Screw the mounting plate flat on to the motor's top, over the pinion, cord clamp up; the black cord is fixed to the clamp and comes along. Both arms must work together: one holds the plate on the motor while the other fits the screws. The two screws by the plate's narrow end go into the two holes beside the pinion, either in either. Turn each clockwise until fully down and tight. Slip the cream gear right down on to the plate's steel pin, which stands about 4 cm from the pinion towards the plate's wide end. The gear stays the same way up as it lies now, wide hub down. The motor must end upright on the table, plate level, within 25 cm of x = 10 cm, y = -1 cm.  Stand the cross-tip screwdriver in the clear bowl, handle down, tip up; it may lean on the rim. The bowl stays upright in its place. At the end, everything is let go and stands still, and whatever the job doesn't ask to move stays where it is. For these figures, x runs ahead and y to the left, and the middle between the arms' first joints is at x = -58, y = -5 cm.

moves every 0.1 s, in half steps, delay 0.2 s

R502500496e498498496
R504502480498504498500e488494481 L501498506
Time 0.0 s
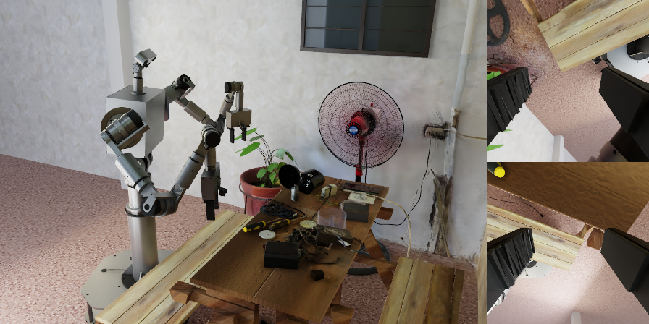C520 R471674607502600502491502400072e433656583 L488675829496600501424497435072e461659852

R507504465495506494500e477490466 L501498506
R511504449495508492500e465484449
R512504435493510491500e454474436
R511500423491510489500e445464427
R508494415491510489500e438450422
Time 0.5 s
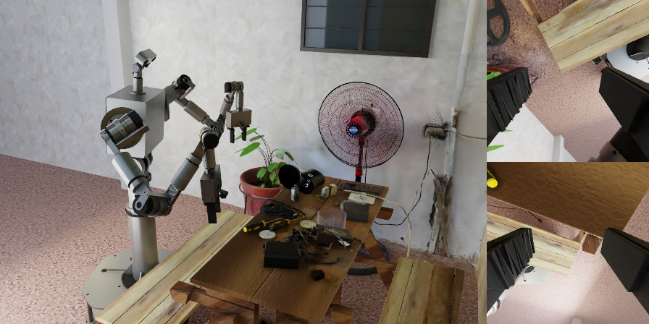C520 R473675599508600500489501401072e428652576 L488675829496600501424497435072e461659852

R509486411489510489500e434434420
R509478411489508487500e432416420
R510468419489508487500e433402428
R511460427487506489500e440386438
R516454438489502487500e447372449
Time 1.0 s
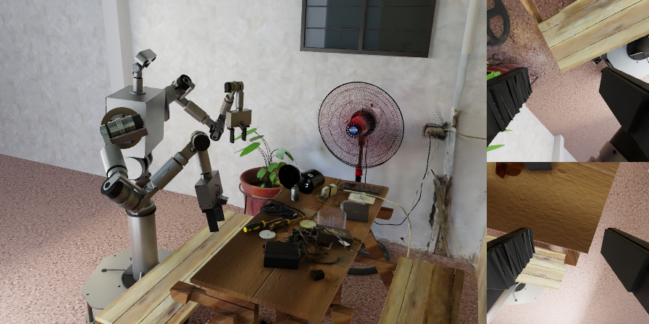C520 R477671579520598492481495402072e412636556 L488675829495600501424497435072e461659852

R520452456491500489500e456362464
R524452474491500491500e474354480
R531452493493498491500e492354497
R535460513495494494500e507358511
R539470528496494496500e525364526
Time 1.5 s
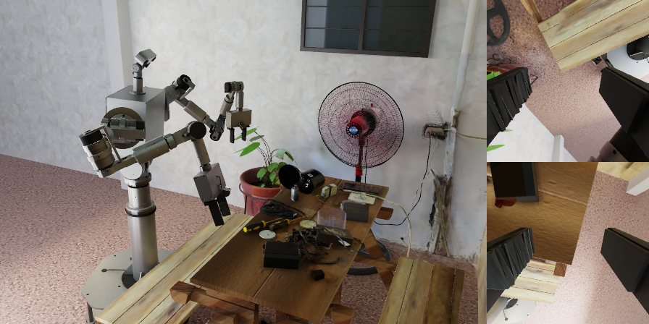C520 R483659569531594485480491402072e401601546 L488675829495600501424497435072e461659852

R539484544498494498500e540374538
R542488556502492498500e547390548
R542498564502492500500e556406555
R535512569504494502500e560424558
R531520571506494501500e560440558
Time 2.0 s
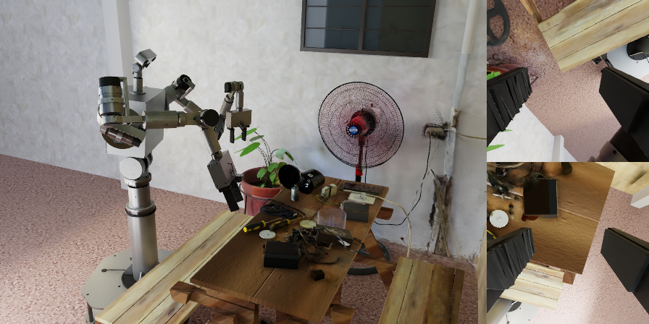C520 R496653583536593489486494401072e409567556 L488675829495600501424497435072e461659852

R524524564504496502500e558454557
R520526556504496502500e553468549
R515524549504496504500e544478542
R509518535e533486531
R506510520e520494518
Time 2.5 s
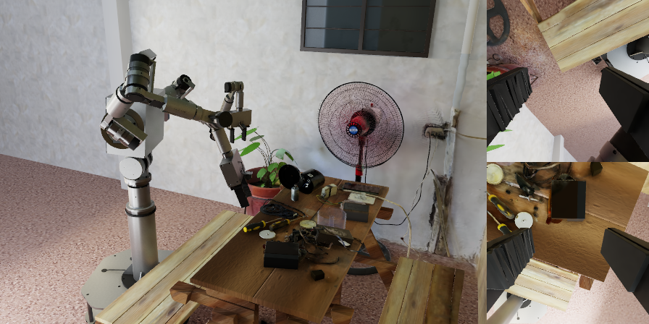C520 R502658599535594496490500400072e422555567 L488675829495600501424497435072e461659852

R505504508e507498507
R504500502
hold
hold
hold
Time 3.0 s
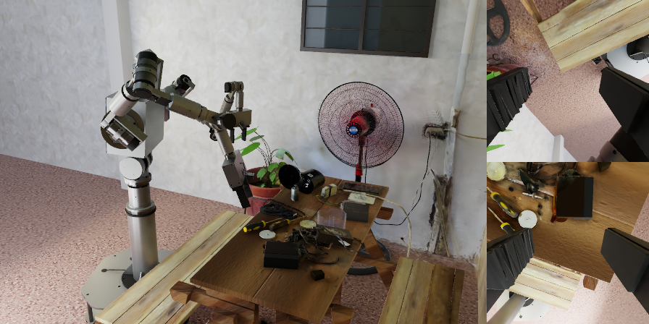C520 R502660603534594497490500400072e426553572 L488675829495600501424497435072e461659852

hold
R505502512502498498488
R510504519502498496488
R520510540501494494500
R528514560501490492500
R533520575501488488500
R541524586503488486500
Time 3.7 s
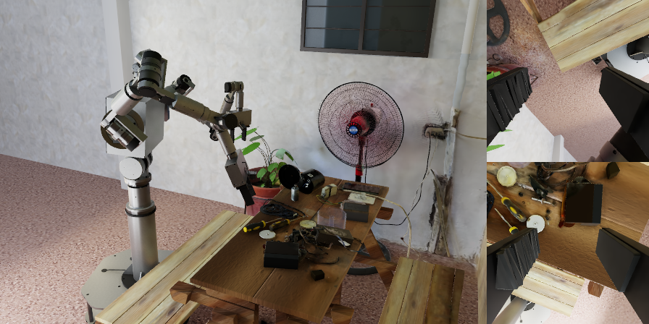C520 R506661609538592499493502400060e430552575 L488675829495600501424497435072e461659852

R541524588503486488500
R541522590501486488500
R541524590501486486500
R541524592503484486500
R541526590503486486500
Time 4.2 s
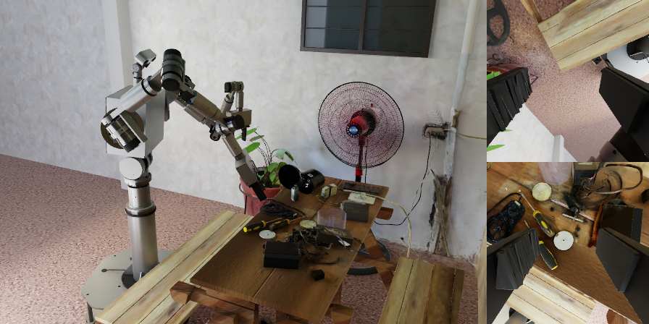C520 R518667633550586507505505400060e444551593 L488675829495600501424497435072e461659852

R541526590501486486500
R541524592501484486500
R541524592503486486500
R539524593503486488500
R539524593503486486500
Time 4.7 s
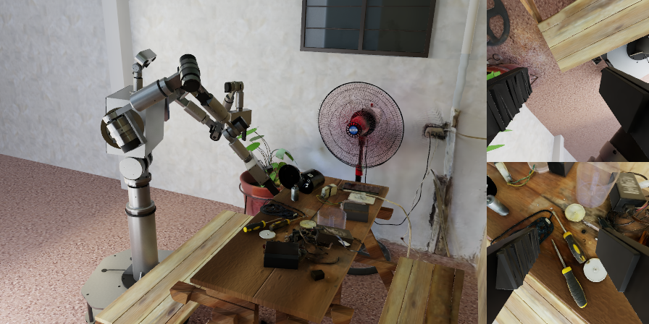C520 R531673660562577517520505402060e457559613 L488675829495600501424497435072e461659852

R541526592503486486500
R539526595503486488500
R539526593503488486500
R539526593503486486500
R539526591503486488500
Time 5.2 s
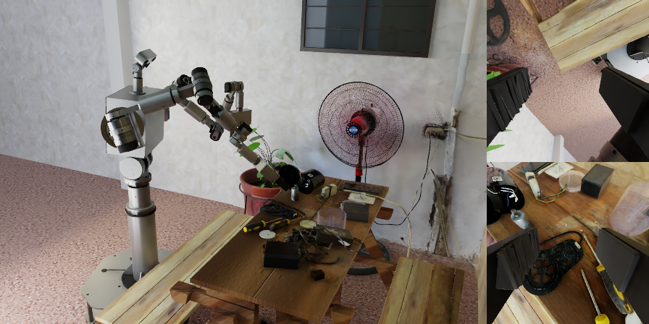C520 R544678685570567527533504406060e465573626 L488675829495600501424497435072e461659852

R539526589503488488500
R534522581503490488500
R529520572503490490500
R524518562503490492500
R521516550501492492500
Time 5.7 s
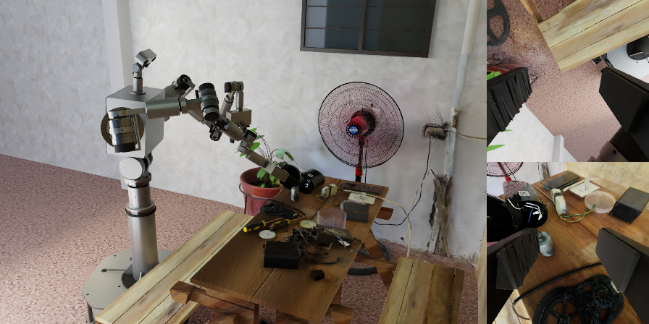C520 R554683706573558536542502409060e469588638 L488675829495600501424497435072e461659852

R516514539501494494500
R511510533502496496500
R510506521
R505504514500498498500
R503502506
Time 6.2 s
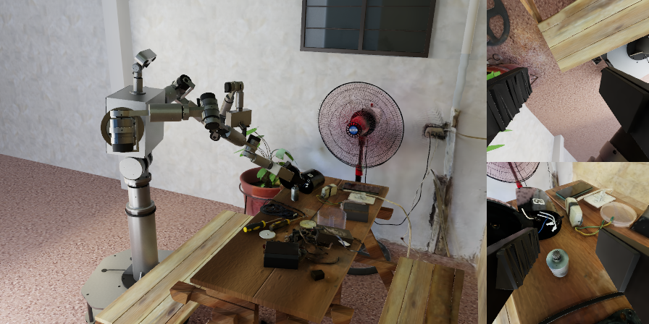C520 R559686717575553541548501412060e468598646 L488675829495600501424497435072e461659852

hold
hold
hold
R498510504498500502494
R496520504496500504494
R493538509493498511500
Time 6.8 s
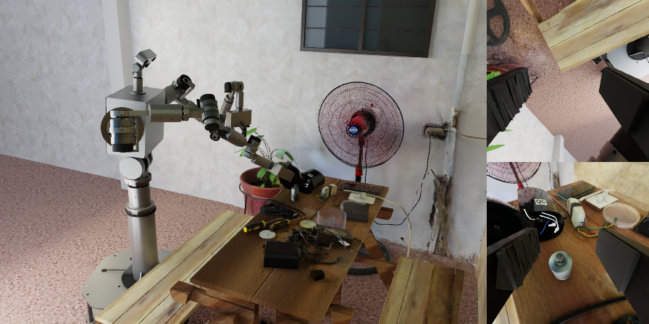C520 R559687719574553541548500413056e467600648 L488675829495600501424497435072e461659852

R491554511489498515500
R497554512493500513500
R501554510495500511500e496574496
R503548508499500506500e493570495
R504538504
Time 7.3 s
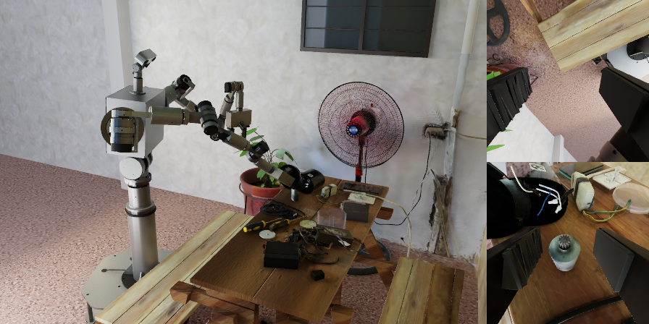C520 R558699722568563538551497414055e466608653 L488675829495600501424497435072e461659852

R502524504
R502514502
R500508500
hold
hold
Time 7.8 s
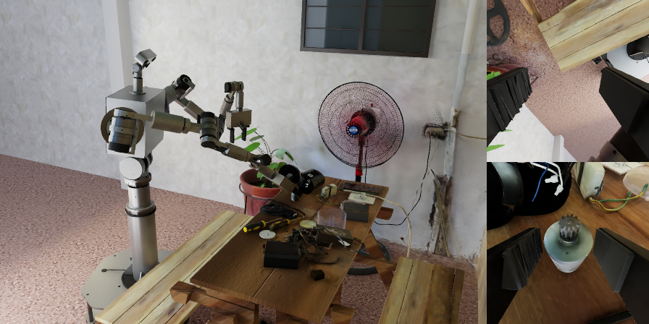C520 R559705722567563538550499414055e464618653 L488675829495600501424497435072e461659852

hold
R500498500500500500495
R500500500500500500495
R500500502500500500491
R500500500500500500491
R500500500500500500491
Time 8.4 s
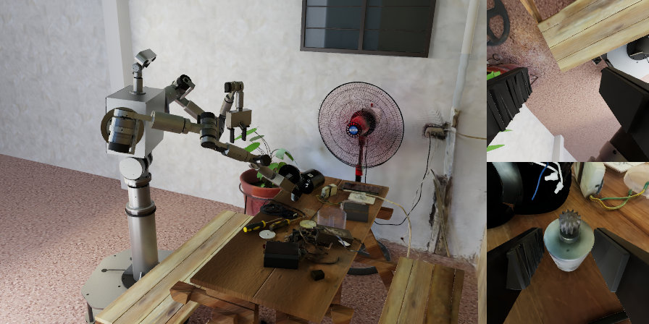C520 R559705722567563538550499413048e464618653 L488675829495600501424497435072e461659852

R502500500500500500491
R500500500500500500491
R500500500500500500491
R500500500500500500495
R500500500500500500495
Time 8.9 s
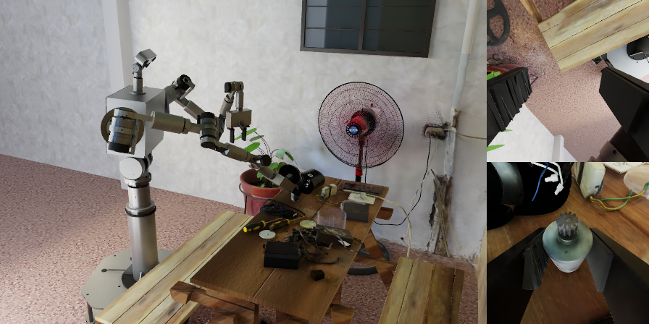C520 R559705722567563538550499414036e464619653 L488675829495600501424497435072e461659852

R500498500500500500495
R500500500500500500505
hold
hold
R498490498
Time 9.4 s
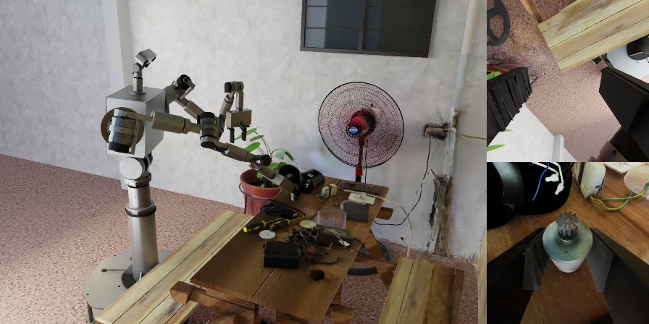C520 R559705722567563538550499414036e464617653 L488675829495600501424497435072e461659852

R496478496
R495464494
R491458493
R487464487500504500500
R486472477498506500500
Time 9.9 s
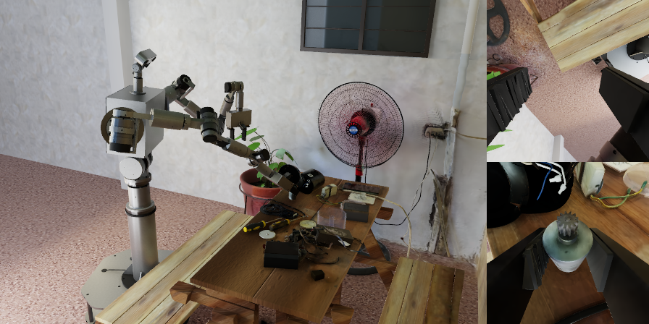C520 R556700721566564538550500413036e465609653 L488675829495600501424497435072e461659852

R474482462498514498500
R465492449500526498500
R453494432498532498500
R445494429500534498500e502464480
R445496431500534500500e504478478
